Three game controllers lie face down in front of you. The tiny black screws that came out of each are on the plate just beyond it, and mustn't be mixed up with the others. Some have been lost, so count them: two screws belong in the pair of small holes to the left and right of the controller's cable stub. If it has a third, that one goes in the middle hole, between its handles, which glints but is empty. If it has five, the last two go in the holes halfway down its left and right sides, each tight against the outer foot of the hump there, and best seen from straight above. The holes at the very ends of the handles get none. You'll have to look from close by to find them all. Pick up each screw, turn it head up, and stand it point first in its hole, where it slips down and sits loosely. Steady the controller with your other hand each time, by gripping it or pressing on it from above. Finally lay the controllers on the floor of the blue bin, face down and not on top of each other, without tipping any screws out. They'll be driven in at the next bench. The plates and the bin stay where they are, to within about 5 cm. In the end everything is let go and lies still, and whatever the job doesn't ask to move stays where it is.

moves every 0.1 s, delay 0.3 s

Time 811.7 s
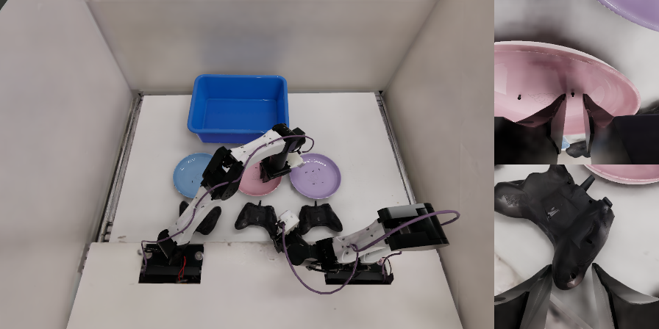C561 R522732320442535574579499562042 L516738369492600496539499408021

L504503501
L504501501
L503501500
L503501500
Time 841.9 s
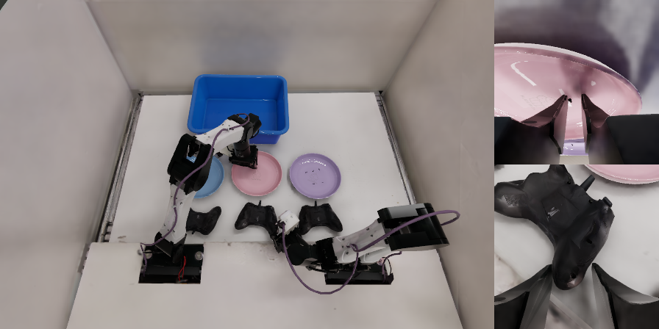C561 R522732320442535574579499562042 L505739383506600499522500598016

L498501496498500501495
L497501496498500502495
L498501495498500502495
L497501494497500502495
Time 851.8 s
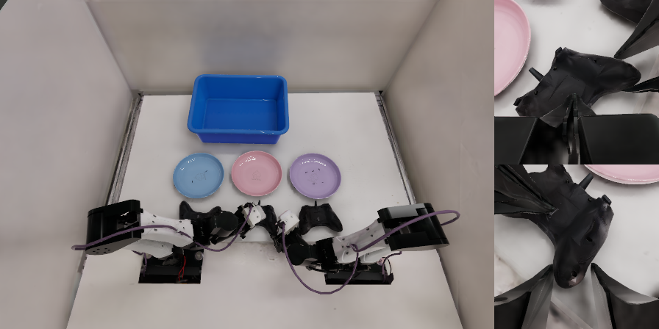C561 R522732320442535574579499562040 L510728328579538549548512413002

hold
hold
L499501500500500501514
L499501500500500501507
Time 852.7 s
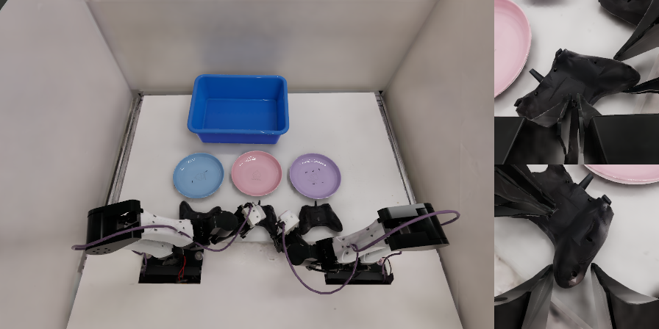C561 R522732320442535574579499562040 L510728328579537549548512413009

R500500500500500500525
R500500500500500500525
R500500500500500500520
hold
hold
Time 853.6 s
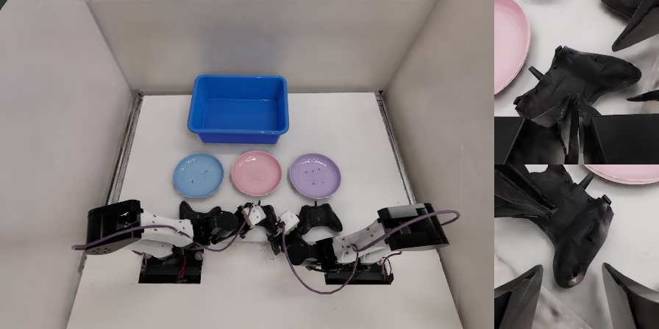C561 R522732320442535574579499562064 L509728327578538549548512413009

R507479501499497493500 L501493500
R513477501497494486500 L501488500
R522473509492492482500 L501480499500501500500
R531474517488490480500 L502474499499502501500
R537479524485491480500 L504477497497505504513
R537485523483491480500 L504484494494509508513
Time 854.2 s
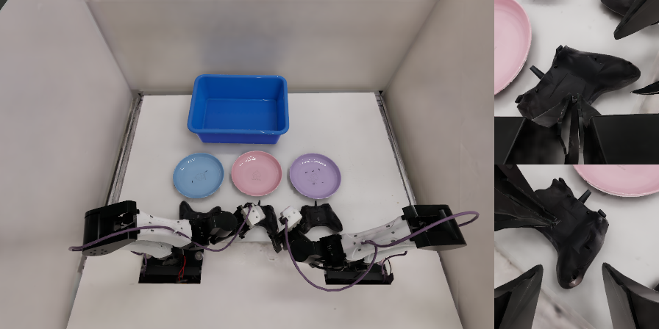C561 R523724320441536572578501563064 L509727327579538549548512413009

R534495520482490480500 L502497490491514514531
R530498519482490482500 L500505491490517518522
R530501522484490486500 L497508491488522522537
R528501525486490489500 L496509490487527525523
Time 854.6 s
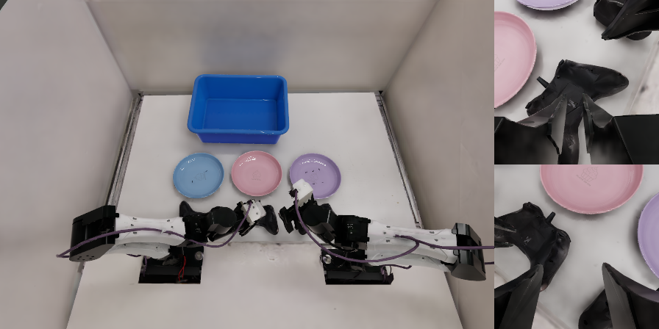C561 R533712333447548570580502560064 L510719327580539545545511411023

R531501530489492492500 L492511493487529529538
R531500535492495494500 L489512494487531532523
R526499530494498497500 L488510499488529533525
R521498525495501498500 L487508504489528534510
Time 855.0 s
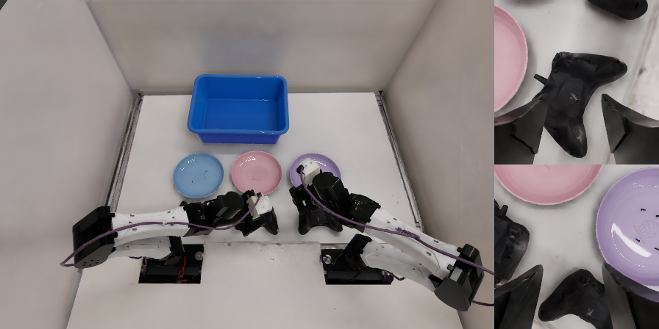C561 R545712344457565562582499557064 L509719328576558530530509405066

R508495513 L493508507490521526507
R499493506499497501500 L498509507492515519500
R495493501500496502500 L496515501493509511500
R495493500501496502500 L497517498495506506500
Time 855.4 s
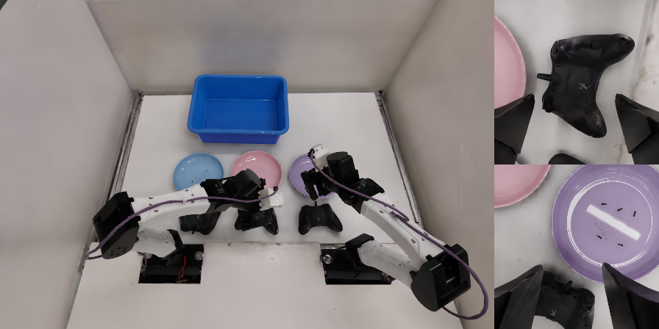C561 R557714355465572560586499552064 L509721332559580509507506400093

R495493500501497502500 L498511497496504502500
R496493501501497502500 L499507497496503501500
R497493501 L499506497496503500500
R497494501 L499506497496502500500
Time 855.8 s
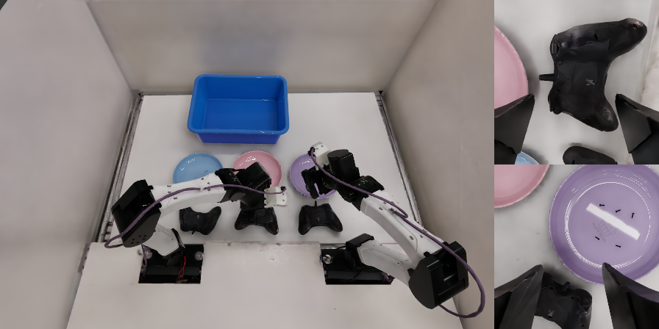C561 R557714355464573559585499553064 L508724333549587502499503400094

R499496500 L499505497496502500500
L500505497496502500500
L499505497496502501500
L499504497497502501500
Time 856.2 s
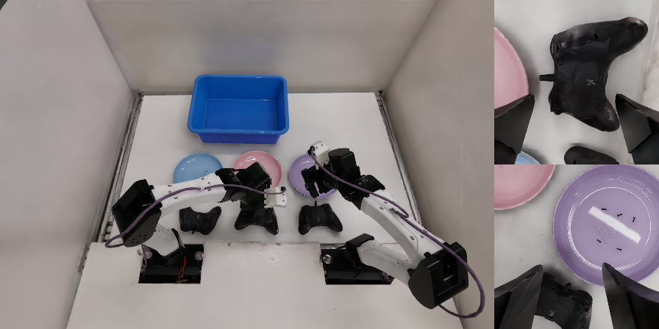C561 R556712355462572558584500555064 L508724334548588502498503400094

L500502498
hold
hold
hold
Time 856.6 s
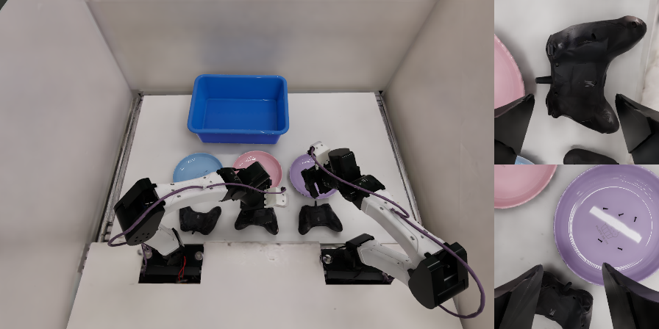C561 R556712355462572558583500555064 L508726333548588498496500400094

hold
hold
hold
L501498501
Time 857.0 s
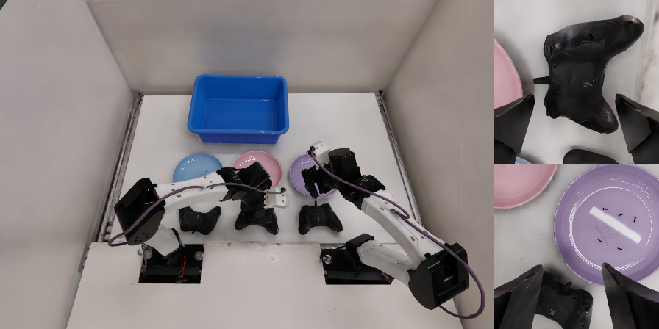C561 R556712355461572558583500555064 L508726333548588497495499400094

L501498501
L501498501
L504503504502499498500
L507508507503498496500
L509517508503498495500
L510525508503498495500
L500533502501499500500
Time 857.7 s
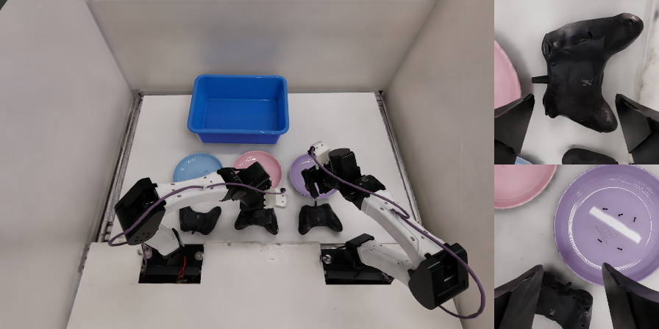C561 R556712355461572558584500555064 L508726333548588497495499400094

L494533497499499502500
L494523497
L496514499
L499507501501499499492
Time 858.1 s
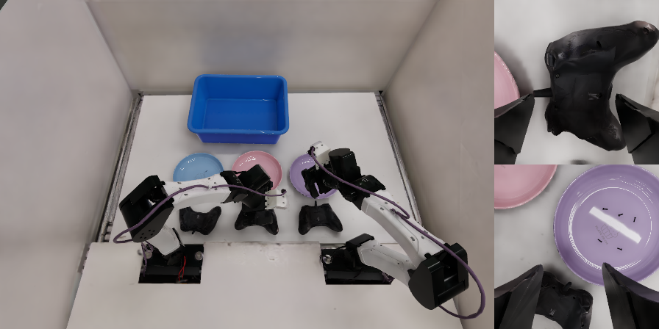C561 R556712355461572558584500555064 L510733334549587498496500400094

L500505501501499499492
L499505500500499500488
L498506499500499500493
L498505499500499501490
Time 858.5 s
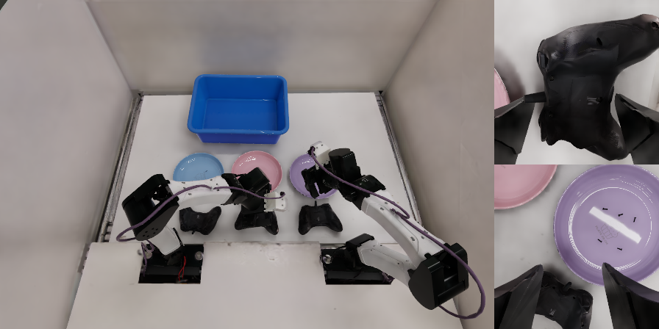C561 R556712355461572558584500555064 L509736333548588497496499400092

L497504499500499501494
L499502500500499500491
L499501500500499500495
L499500500500499500491
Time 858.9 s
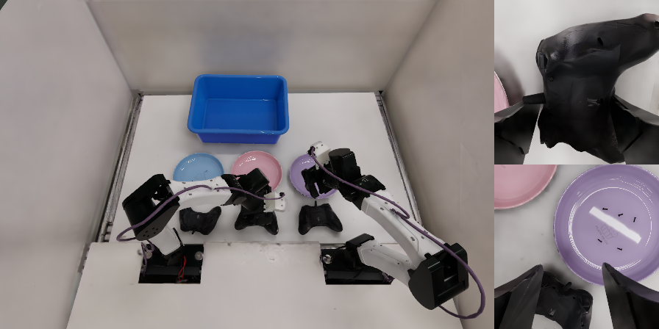C561 R556712355461572558584500555064 L509736333548588498496500400079

L499500500500499500492
L499500500500499500460
L499500500500500501460
L499491500500500501460
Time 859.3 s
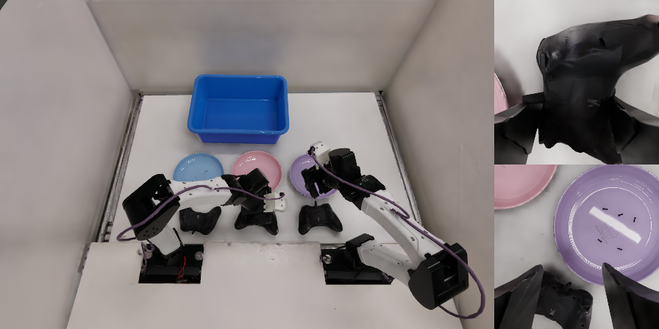C561 R556712355461572558584500555064 L509737333548587498496500400074

L499483500
L493470497499498503490
L488458495497496505490
L489446499498492504490
L495438505500489500490
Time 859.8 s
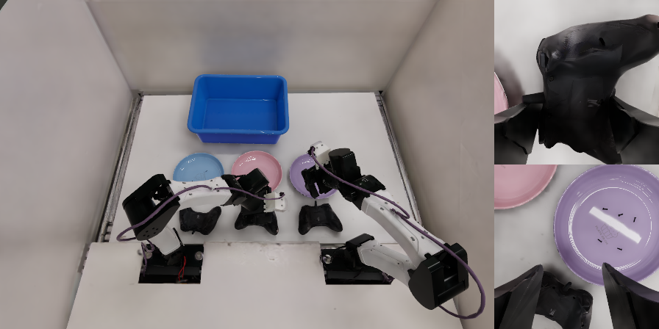C561 R556712355461572558584500555064 L508737333548588498497499400074

L496438509502486498490
L493441509501485498490
L491442508501484499490
L491442508501484499490
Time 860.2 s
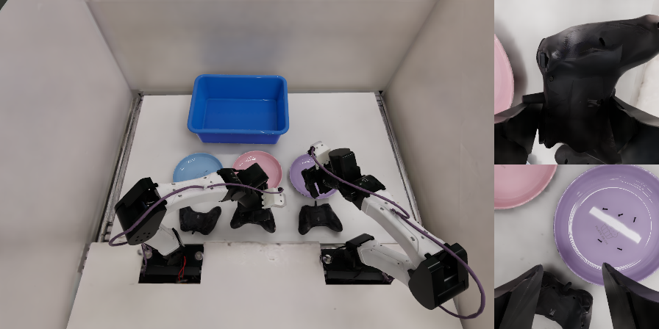C561 R556712355461572558584500555064 L505728332543590498502497400074

L491441509502484498490
L490441509502484498490
L488443513503484497490
L487444515503483497490
